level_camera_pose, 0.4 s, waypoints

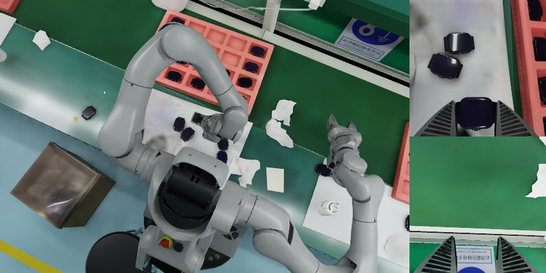R 493 1219 355, 26 71 66, -93 0 36, 61. L 7 1317 360, -16 95 27, 40 -19 90, 58. Camera 1392, -1 97 24, 100 1 0
R623805339526571566407500536061 L502829340484595527540481590058

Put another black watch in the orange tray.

R623805339526571566407500536062 L507825366512586550569457558052
